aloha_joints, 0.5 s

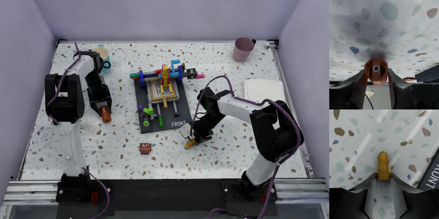R joints 27 98 54 -52 -40 -100, 192 -110 22, -36 54 -76, 82 57 1, 30. L joints -3 129 99 -76 6 -20, 328 263 26, -27 -10 -96, 32 -95 0, 36. Camera -168 10 949, 48 0 -88, -1 -100 0
[-0.046, 2.246, 1.725, -1.321, 0.105, -0.355, 0.42, 0.471, 1.711, 0.949, -0.901, -0.701, -1.743, 0.35]

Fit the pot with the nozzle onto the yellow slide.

[-0.088, 2.107, 1.820, -1.513, 0.205, -0.529, 0.00, 0.617, 1.383, 0.802, -0.725, -0.516, -1.487, 0.00]
